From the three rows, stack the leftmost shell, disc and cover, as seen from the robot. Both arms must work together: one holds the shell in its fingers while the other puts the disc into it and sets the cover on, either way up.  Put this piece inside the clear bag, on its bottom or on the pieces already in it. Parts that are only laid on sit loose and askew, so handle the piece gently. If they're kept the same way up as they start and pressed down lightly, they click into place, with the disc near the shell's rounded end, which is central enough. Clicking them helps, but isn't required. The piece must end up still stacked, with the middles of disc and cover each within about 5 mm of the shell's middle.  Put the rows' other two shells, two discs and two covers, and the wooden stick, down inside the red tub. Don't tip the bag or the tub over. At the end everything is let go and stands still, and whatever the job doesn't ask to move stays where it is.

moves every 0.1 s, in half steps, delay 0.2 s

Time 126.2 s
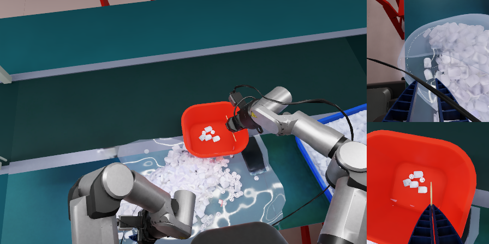C565 R545754359478595521590511543001e596661294 L454754264437577490493506600030e455652282

R465582504508478485499e423540508
R477546506507486491499e451524503
R491516505502494496499e480510500
R500502504
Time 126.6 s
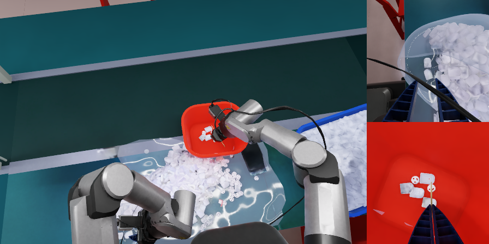C565 R537771360484596522583501556001e581669297 L454754264437577490493506600030e455652282

hold
hold
hold
R500498500500500500523
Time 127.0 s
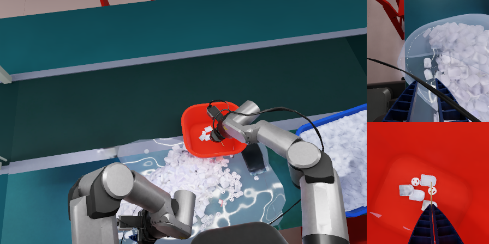C565 R537771361484596522582500557001e579670297 L454754264437577490493506600030e455652282

R500496500500500500523
R500496500500502500515
R502496502
R502496502
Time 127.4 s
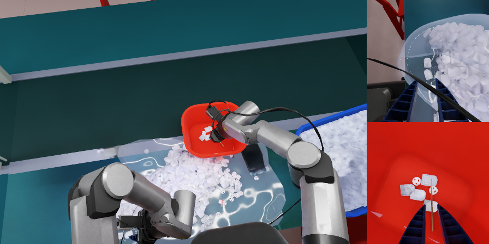C565 R537771360484596522583501556022e579670297 L454754264437577490493506600030e455652282

R504498502
R504498502
hold
hold
hold
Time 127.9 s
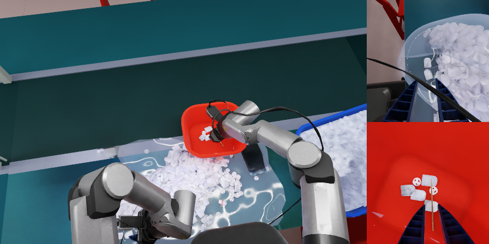C565 R537771360484596522583501556023e580670298 L454754264437577490493506600030e455652282

hold
R500490500e506494501
R500462500e518476504
R500426498498500502500e532454505
R503398494e544436502
R505382488e553426497
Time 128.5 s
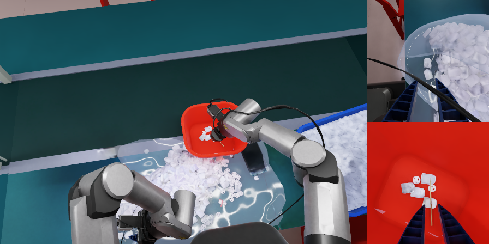C565 R538764360485597521583501556023e583665298 L454754264437577490493506600030e455652282

R508378483e555426492
R510386479e550434485
R508410479e542448484
R506444484504498500500e525466489
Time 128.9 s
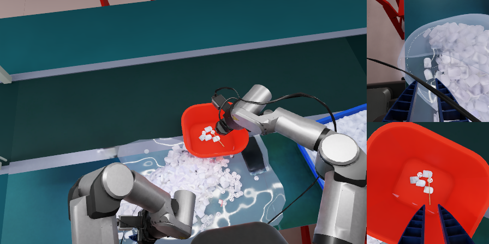C565 R541740356485597521583501556023e592652297 L454754264437577490493506600030e455652282

R501478494e513486495
R498496498
hold
hold
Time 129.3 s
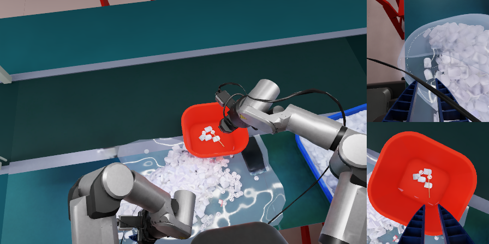C565 R542733354484596523583500556023e597647295 L454754264437577490493506600030e455652282

hold
hold
hold
hold
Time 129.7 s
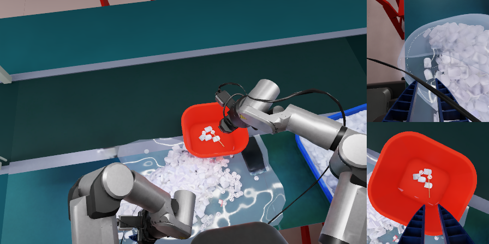C565 R541733354484596523583500556023e597647295 L454754264437577490493506600030e455652282

hold
hold
hold
hold
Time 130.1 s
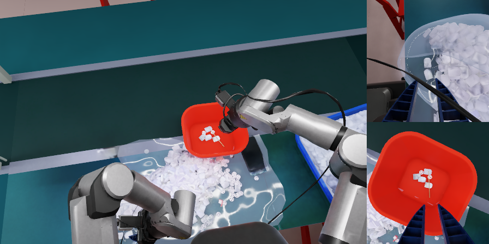C565 R541733354484596523583500556023e597647295 L454754264437577490493506600030e455652282

hold
hold
hold
hold
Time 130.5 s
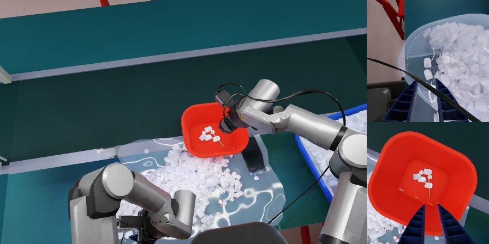C565 R541733354484596523583500556023e597647295 L454754264437577490493506600030e455652282

done
